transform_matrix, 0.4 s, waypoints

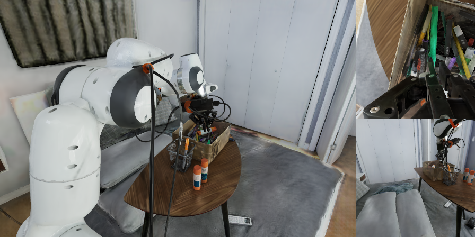R 667 30 127, 11 -23 -97, -27 93 -25, 13. Camera -55 -319 603, 72 51 -47, 57 -82 -2
matrix: -0.958 -0.266 0.110 0.667 -0.285 0.931 -0.228 0.030 -0.042 -0.249 -0.968 0.127; gripper: 0.013

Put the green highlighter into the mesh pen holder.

matrix: -0.956 -0.277 0.099 0.659 -0.294 0.918 -0.267 0.025 -0.017 -0.284 -0.959 0.072; gripper: 0.014
